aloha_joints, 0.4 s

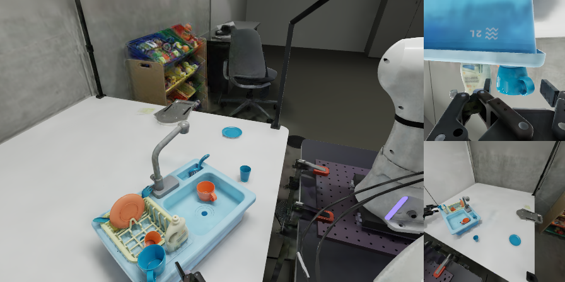R joints 86 67 -26 -97 -54 108 152, 469 342 135, 76 -64 -11, 65 76 0, 76. Camera 289 549 640, 26 -78 -57, -95 -32 0
[1.498, 1.176, -0.453, -1.686, -0.940, 1.882, 2.659, 0.86]

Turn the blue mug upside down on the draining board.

[1.494, 1.169, -0.452, -1.691, -0.936, 1.887, 2.650, 0.86]
